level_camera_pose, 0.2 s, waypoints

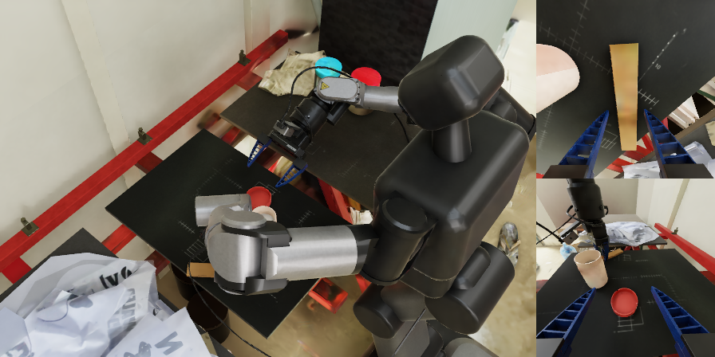R -11 1192 915, -63 37 -68, -74 0 68, 101. L -99 1272 669, 0 100 1, -5 1 -100, 64. Camera 1295, 0 80 60, 100 0 0
R497798479437537432426500568101 L475818417500600501495501400064

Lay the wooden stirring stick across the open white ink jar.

R497798479437537432426500568102 L475820417500600500495500400024
